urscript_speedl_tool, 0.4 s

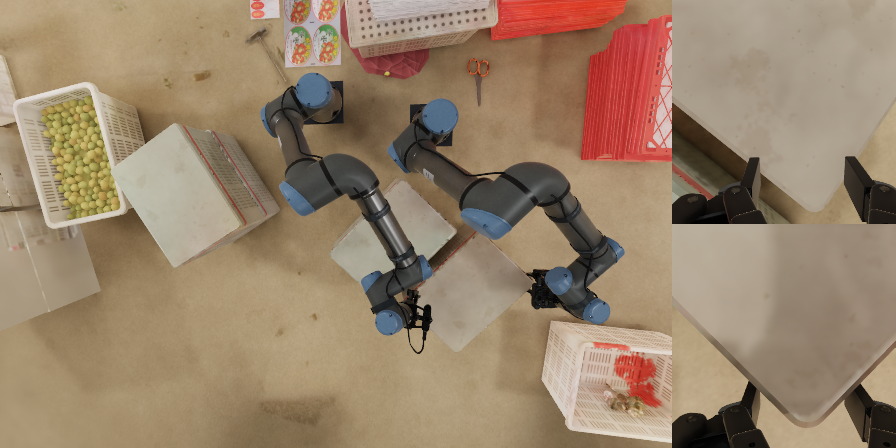R 582 1397 -392, -24 97 0, -3 -1 100, 59. L 157 1322 -471, 39 91 -13, -8 -10 -99, 59. Camera 1617, -11 99 -13, 99 11 0

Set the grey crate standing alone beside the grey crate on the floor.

speedl(in_tool([0.009, -0.001, 0.002, 0.00, 0.00, 0.00]), a=5) # right
rq_move(82) # right
speedl(in_tool([0.000, 0.000, 0.000, 0.00, 0.00, 0.00]), a=5) # left
rq_move(85) # left
